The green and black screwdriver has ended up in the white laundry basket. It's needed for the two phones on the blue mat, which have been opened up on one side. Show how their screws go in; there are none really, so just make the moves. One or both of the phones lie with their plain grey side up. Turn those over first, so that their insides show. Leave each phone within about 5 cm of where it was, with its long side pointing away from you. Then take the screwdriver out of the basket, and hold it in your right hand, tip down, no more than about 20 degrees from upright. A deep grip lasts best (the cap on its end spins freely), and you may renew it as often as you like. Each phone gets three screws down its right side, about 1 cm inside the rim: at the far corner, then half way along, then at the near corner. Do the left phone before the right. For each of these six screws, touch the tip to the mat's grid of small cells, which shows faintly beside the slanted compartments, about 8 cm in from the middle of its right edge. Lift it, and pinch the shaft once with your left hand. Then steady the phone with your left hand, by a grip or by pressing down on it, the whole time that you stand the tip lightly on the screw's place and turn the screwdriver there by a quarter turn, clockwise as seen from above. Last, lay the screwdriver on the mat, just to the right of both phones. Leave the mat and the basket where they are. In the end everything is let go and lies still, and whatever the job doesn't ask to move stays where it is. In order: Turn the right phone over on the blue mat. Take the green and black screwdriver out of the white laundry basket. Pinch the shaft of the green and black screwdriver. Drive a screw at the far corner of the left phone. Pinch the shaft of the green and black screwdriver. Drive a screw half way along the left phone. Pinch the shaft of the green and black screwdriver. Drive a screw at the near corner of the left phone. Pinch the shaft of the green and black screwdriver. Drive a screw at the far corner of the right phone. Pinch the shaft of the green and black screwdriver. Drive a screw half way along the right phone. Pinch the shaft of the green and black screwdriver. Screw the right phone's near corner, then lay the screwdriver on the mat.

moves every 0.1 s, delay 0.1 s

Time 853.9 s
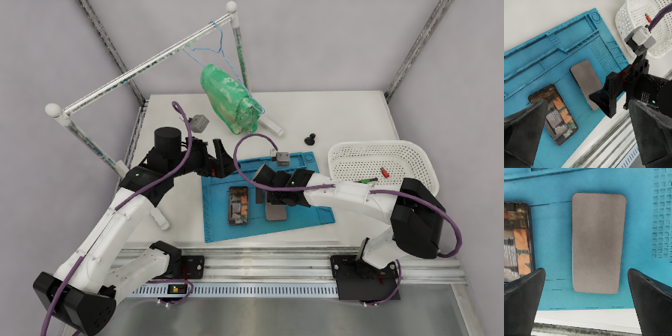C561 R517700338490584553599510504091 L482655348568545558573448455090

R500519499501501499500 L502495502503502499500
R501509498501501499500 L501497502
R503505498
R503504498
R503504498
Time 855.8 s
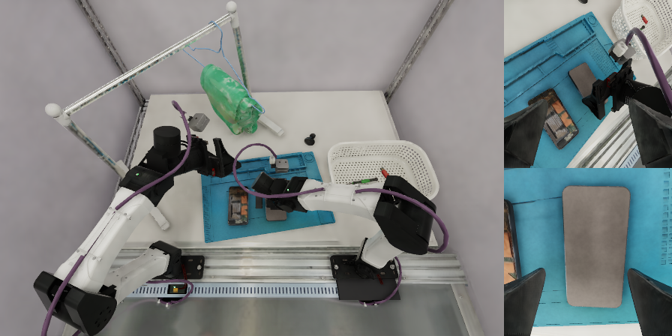C561 R518706338492584553600508502091 L483654349569542558571449452090

R504517497497499495500
R504516497497499495500
R503512498497499496500
R502507499498500497500
R501503499
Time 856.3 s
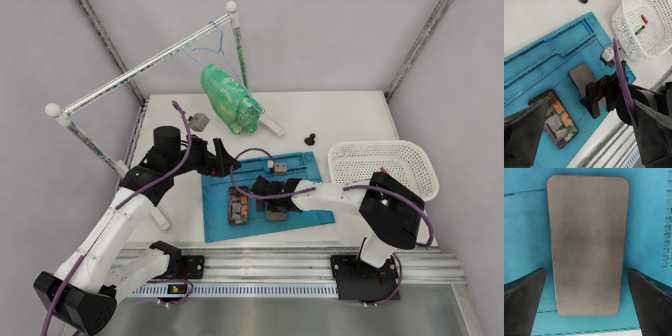C561 R519711337497586551600502502091 L483654349569542558571449452090

R500502500
R500502500
R500502500499500499467
R500502500499500499467
R498502499499499501476
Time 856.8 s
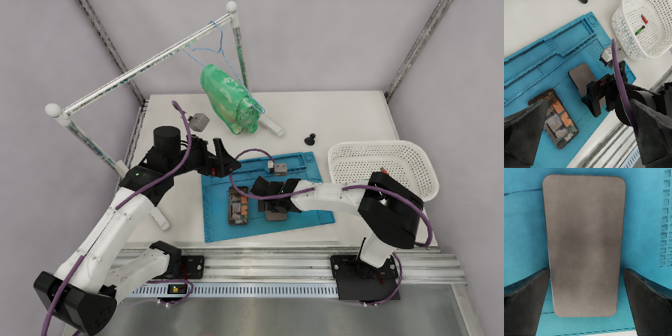C561 R519711337498586551600501502072 L483654349569542558571449452090

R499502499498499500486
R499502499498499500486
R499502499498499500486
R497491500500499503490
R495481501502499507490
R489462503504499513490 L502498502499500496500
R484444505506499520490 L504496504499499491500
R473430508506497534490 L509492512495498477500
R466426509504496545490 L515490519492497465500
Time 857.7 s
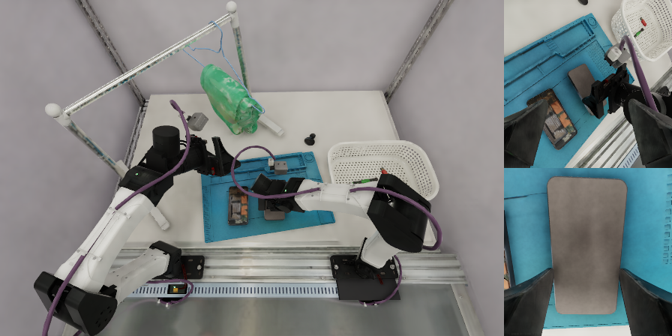C561 R516702337487583554599513504059 L483653350570540559570444455090

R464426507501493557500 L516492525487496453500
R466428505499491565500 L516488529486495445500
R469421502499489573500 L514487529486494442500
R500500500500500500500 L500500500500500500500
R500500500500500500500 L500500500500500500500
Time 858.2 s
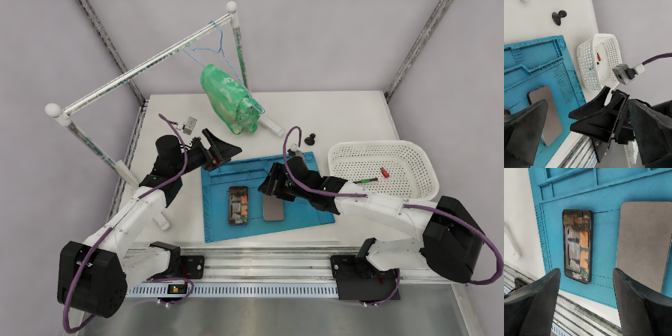C561 R511686342443562553574567501058 L486662361575520563539409483090

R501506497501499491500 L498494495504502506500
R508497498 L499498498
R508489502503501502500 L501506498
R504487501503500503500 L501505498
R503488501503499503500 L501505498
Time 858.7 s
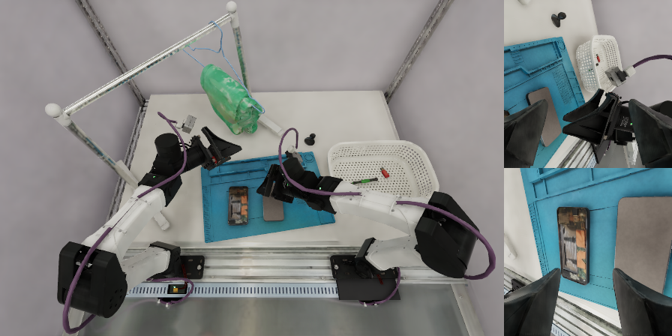C561 R510690340449569551580560500058 L485658360575521563543412478090

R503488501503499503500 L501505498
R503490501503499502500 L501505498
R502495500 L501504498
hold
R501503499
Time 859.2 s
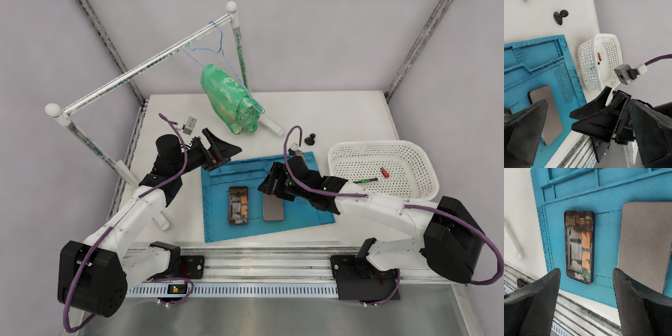C561 R511687340447566553579561502058 L485660359575522563543412480090

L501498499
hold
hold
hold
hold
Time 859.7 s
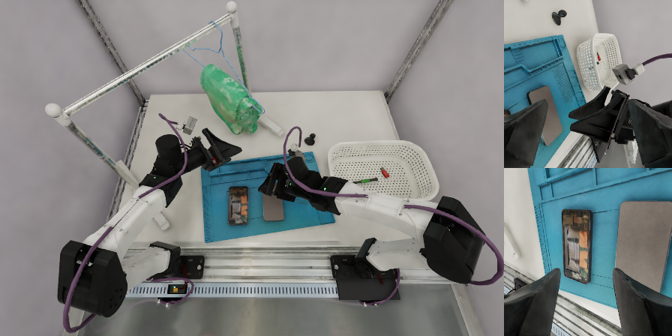C561 R511687340447567553579561502058 L485660359575521562543412478090

R509506498499502489508
R519513495498503477508
R528514492499503461513
R532511492501503449508
R521519494503503452513
R513530498504503459509
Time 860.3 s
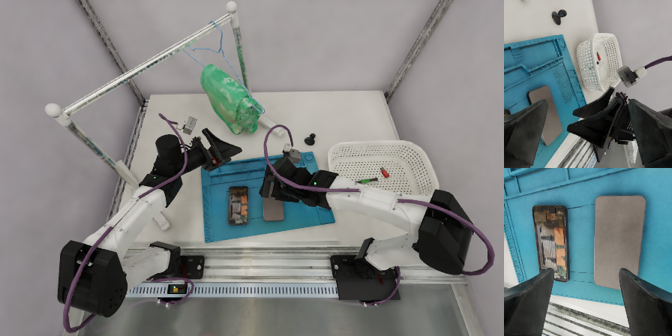C561 R514690338473581552595531502075 L485660359575521562543412478090

R505540501504502475513
R495541504504501490508
R496525503504501497508
R500516501503501497500
R501507500502501497500
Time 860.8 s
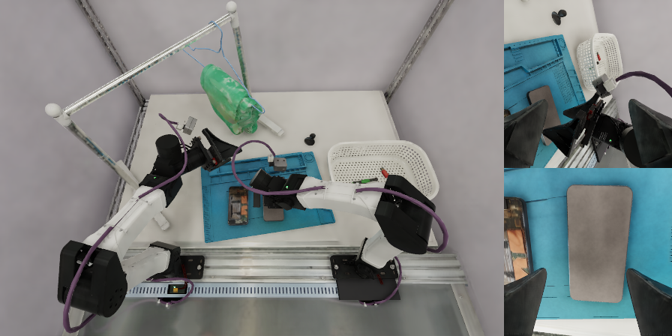C561 R515704337489585551599512502090 L485660359575521562543412478090

R501504500502501497500
R501503500502501497500
R501503500503501497500
R501504500503501497500
R501503500502501497500
R501502501
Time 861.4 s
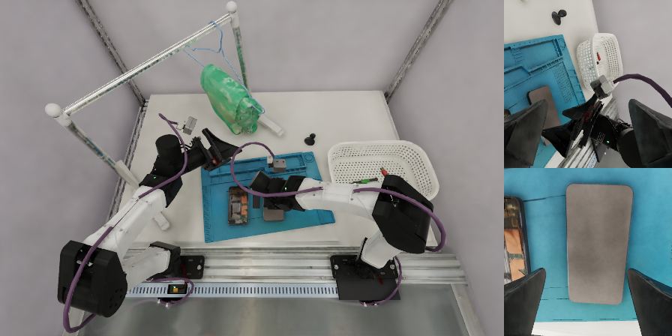C561 R515705337490585552599510503090 L485660359575521562543412478090

R501501502
hold
hold
hold
hold
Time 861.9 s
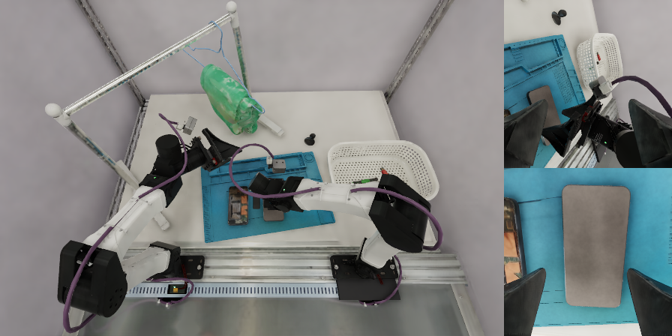C561 R515705337492584553600508502090 L485660359575521562543412478090

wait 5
R500502499
R501506498499500498500
R503513497497500496500
R505519496496500494500
R505518497497500494500
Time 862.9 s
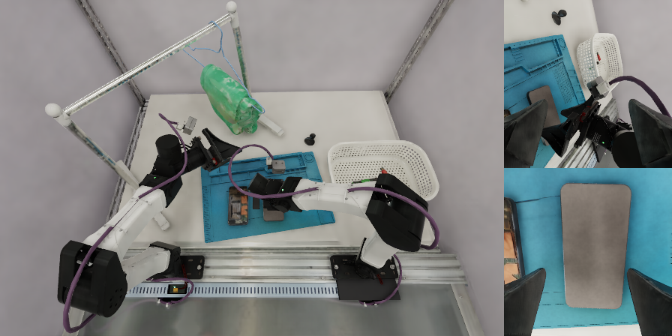C561 R516708337494585552600505502090 L485660359575521562543412478090

R505515497497500495500
R503508498
R502503499
hold
R501501499
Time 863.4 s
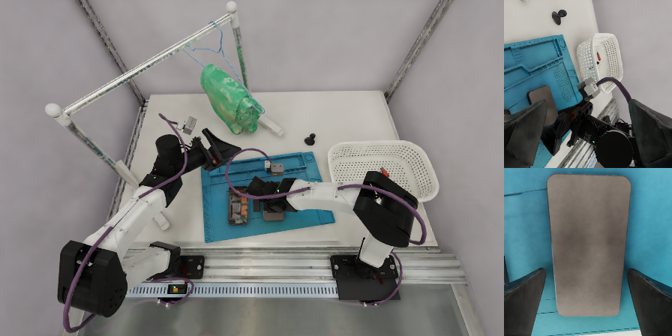C561 R517711337498586550600502502090 L485660359575521562543412478090

R501501499500500500468
R501501499500500500468
R501501499500500500477
R500501499500500500486
R500501499499500500486
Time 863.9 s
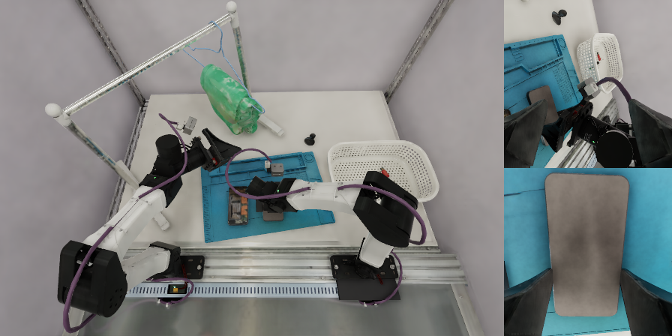C561 R517711336498586550600501501072 L485660359575522562543412479090

R500501499500500500486
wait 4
R499494501501499502490
R498486502502499504490
R495472503504500509490
R492458505506500513490
R484444506506498522490
R478439507505497529490
R472438506502495543490
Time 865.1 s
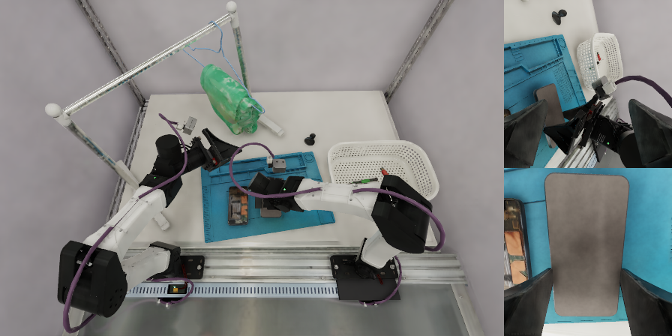C561 R513699337485582555599516503072 L485660359575522562543412478090

R467438507500492554490
R470430509499491565490 L502493506500498490500
R466417509500489575490 L504487511499496480500
R469406507502488580490 L508484515496496465500
R473397504505487583490 L511482519493496454500
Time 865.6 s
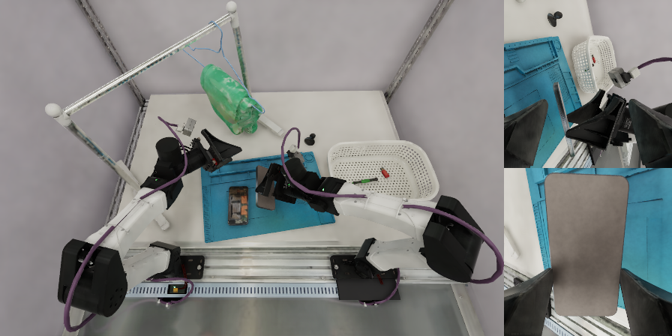C561 R509685340438559552569573500072 L486660360576514564533407482090

R481400502507488578490 L516493516490497457500
R488402501510490574490 L519497510490499464500
R494424502508493560490 L519497501494501479500
R500447504506496547490 L516502497497502491500
R503467502504498531490 L508498499500501497500
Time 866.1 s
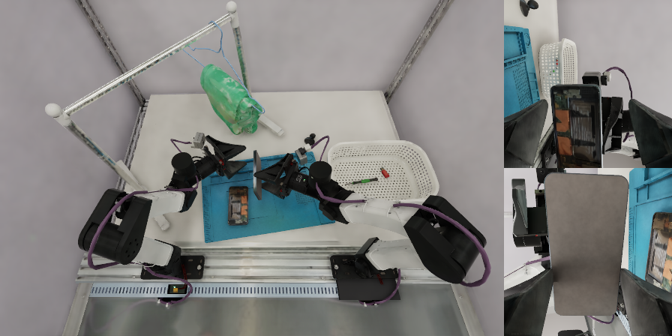C561 R504672343415514550514599496072 L493668362578501563502400500090

R504479500505498517490 L504499501
R503472498508497511490 L500500504
R502471498510497509490 L500500504
R503475498509497507490 L500501504
R503476498508497507490 L500500504
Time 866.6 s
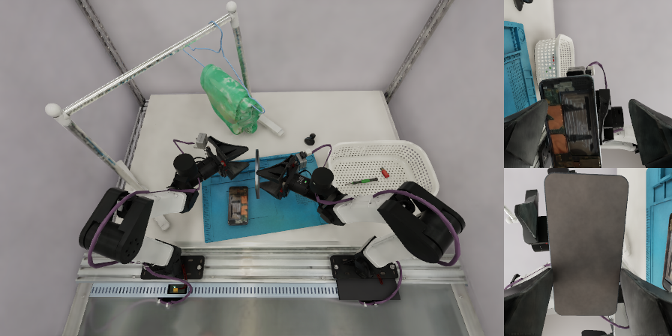C561 R504672344414508551505600493072 L494667362579501562502400499090

R503477498508498506490 L500500504
R503478498508498506490 L500499503
R502479498508498506490 L500498502
R501481498507498505490 L500497501
R501485498505499504490 L500498501
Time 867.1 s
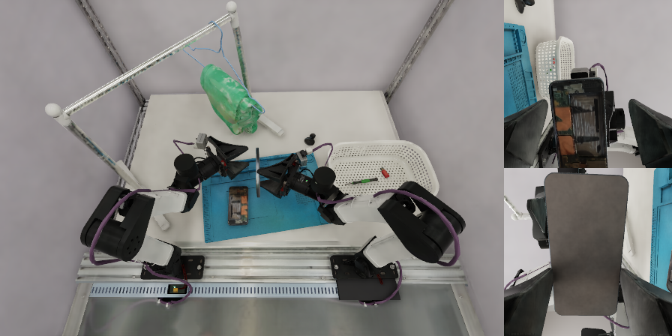C561 R505669344413503549501600497072 L494668363578501563501400500090

R501490498503499502490
R500496499
hold
R500504501
R500505501
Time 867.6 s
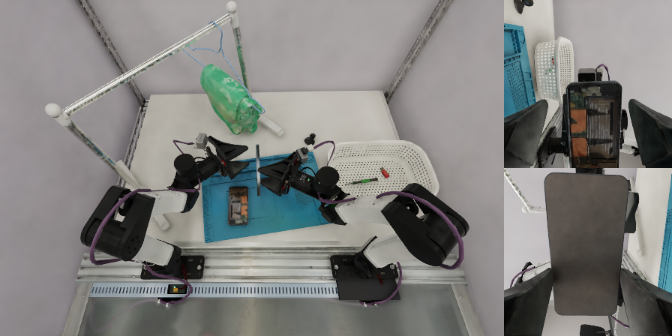C561 R505666343412498548498600500072 L494668363578501563501400500090

R500504501
R500504501
R500504501
R500504501
R500504501
R500504501
R500504501 L505498496500502500500
R500503501 L510497491500504500500
R500502501 L519496484501507499500
R500502501 L524494478501509499500
L523494479502509499500
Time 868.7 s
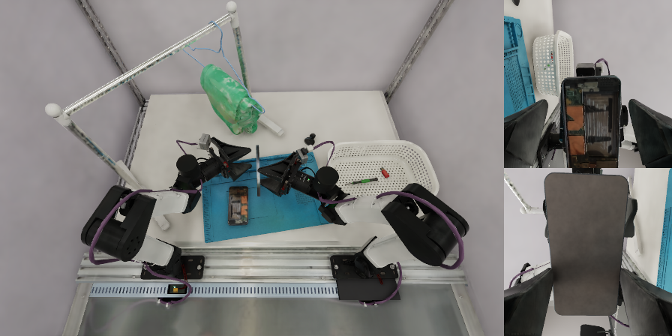C561 R505667343412500548499600499072 L499668359581501558501400500090

L518493482502507499500
L510493490502504499500
L505493495
L501493498
L500493499
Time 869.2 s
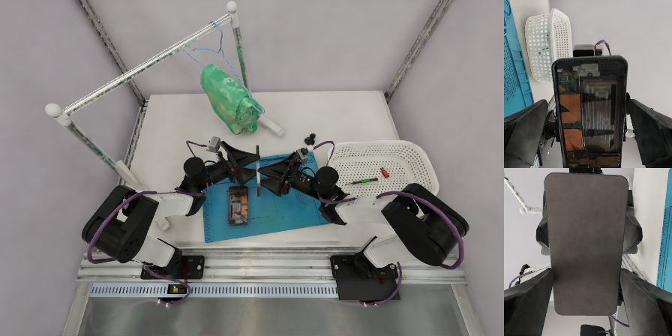C561 R505667343412500548499600499072 L504668354585500553501400500090

L500493499502500499468
L500494499502500499468
L500494499502500499477
L500494499502500499486
L500494499501500499486
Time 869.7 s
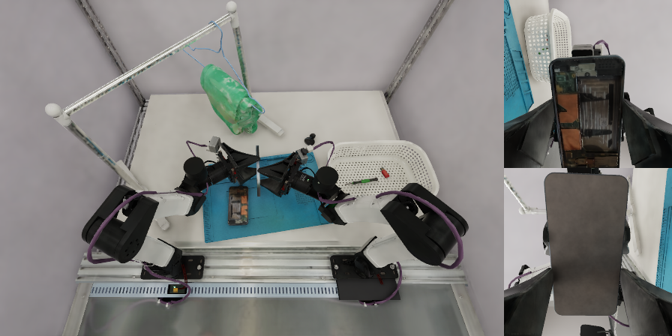C561 R505667343412500548499600499072 L504667354585500553501400500072

L500495499501500499486
L500495499
L500496500
L500496500
L500496500
L500496500
L500496500
L500496500
L500496500
L500497500
L500497500
L500497500
L500497500
L500497500
L500497500
L500497500
R500500500500500500519 L500497500
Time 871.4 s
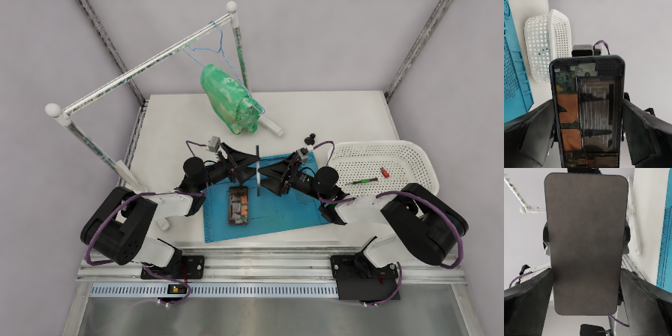C561 R505667343412499548499600500072 L504667354585500553501400499072

R500500500500500500519 L500497500
R500501500500500500517 L500498500
L500506500
R500503500 L500509500499500503490
R500503500 L500510501499500503490
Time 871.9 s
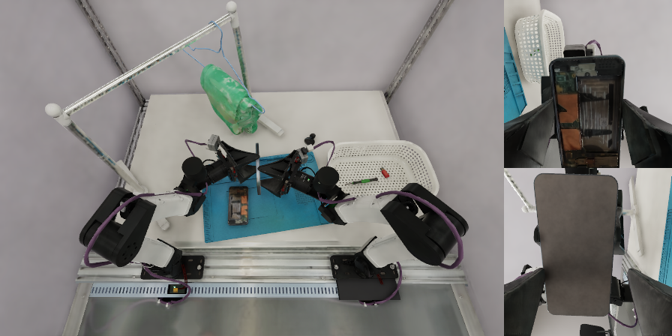C561 R505666343412498548498600501090 L504664354585497553498400497072

R500503500 L500509501499500503490
R507504498499499499500 L496511499499501503490
R514505496498497499500 L491512498498502504490
R529512495494498496500 L487524496495502513490
R541517492490497493500 L483536495492501522490
R552525489480501486500 L486552492491499540490
R557532487471504481500 L490567489490498555490
R565538482462507475491 L495574490491495568490
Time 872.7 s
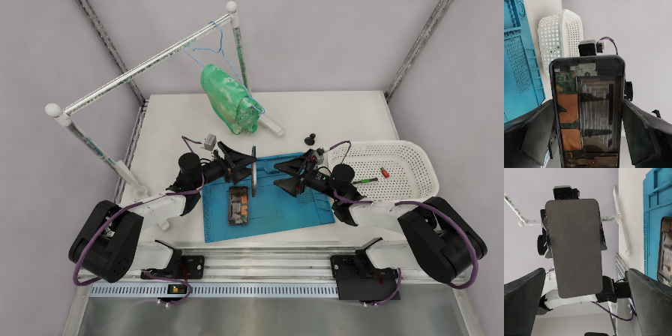C561 R522669347417512555506599488090 L500668354583516554520402497072

R572545477455509470491 L495582487491493578490
R582539480452511466486 L496583486492492583490
R595528481451514463492 L493579489494491585490
R611520486450519460487 L491577490495491581490
R623515488448523457491 L488572489496491576490
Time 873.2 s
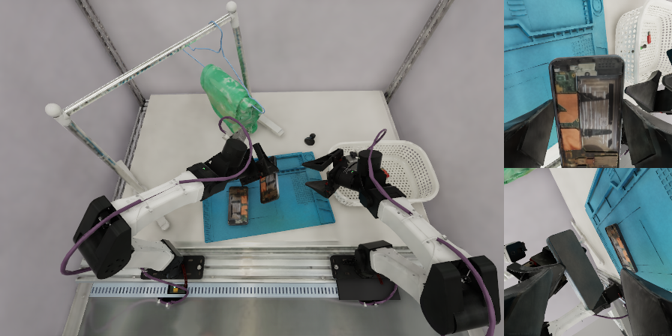C561 R549676351440555558525582449072 L515682352548568555582443499072

R630516491446526455487 L489566489497493563490
R629517490446527456492 L493559491498495551490
R610518486450523462487 L493552495498497533490
R587516483456519469491 L494546499499497519490
R566521490467515476487 L486536499499498513490
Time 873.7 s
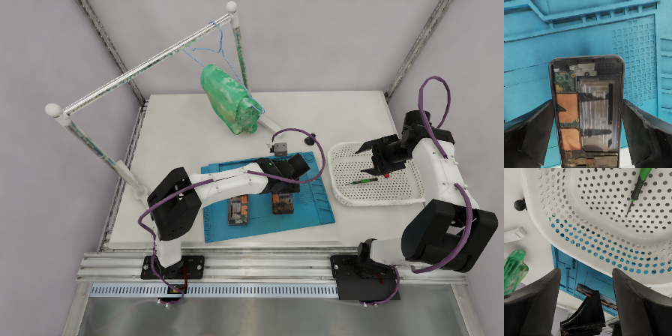C561 R595679360494596529523529407052 L524701349511583554599488499072

R557525501478513480492 L483529498499498510490
R539539505489509486490 L481524497499498510490
R524547510497505492495 L479524496498498511490
R512551511502502495500 L477525495497498512490
R505554507502501498500 L476525495497498512490
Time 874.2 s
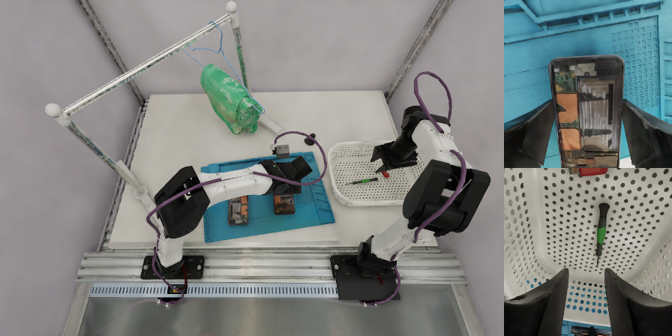C561 R608694363510599512517510402040 L526702350512583555599486499072

R502543501500501499500 L477524494497498512490
R501531497498501499500 L477523494498498512490
R500515495 L479521494498498511490
R499507493498501499500 L482515495498499509490
R499503492497501500500 L489506497499499505490
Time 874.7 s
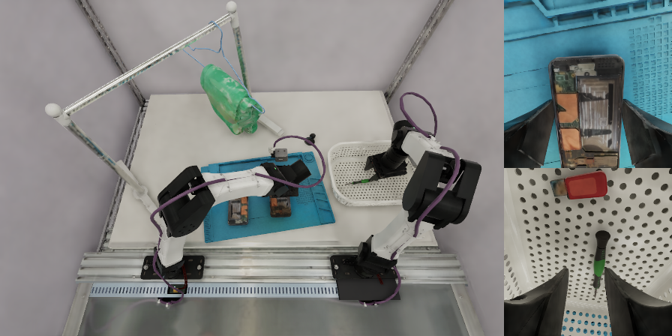C561 R608707362510599511517509402040 L521708348504584554600495500072

R499501493497501500500 L495500499
R499501494 L499498499
R499501494
R499501494 L501498500
R499501494 L501498500
